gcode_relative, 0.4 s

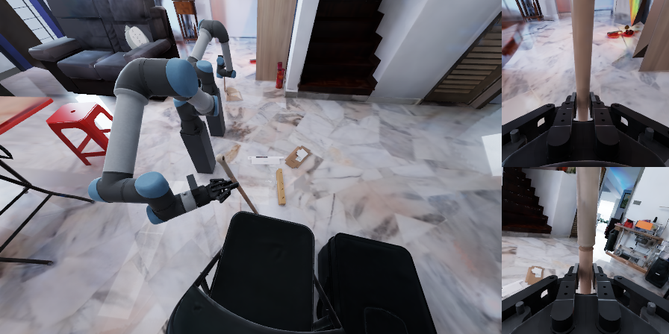R 377 -781 616, 84 53 -7, 53 -80 29, 18. L -26 999 400, -10 87 -49, 99 7 -8, 17. Camera 476 -1114 1162, -5 61 -79, 100 8 0

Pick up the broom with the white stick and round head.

T1 G91 G1 X0.0 Y0.0 Z0.0 A0.0 B0.0 C0.1 S50.6
T2 G91 G1 X0.0 Y0.0 Z0.9 A0.3 B0.4 C0.0 S51.5
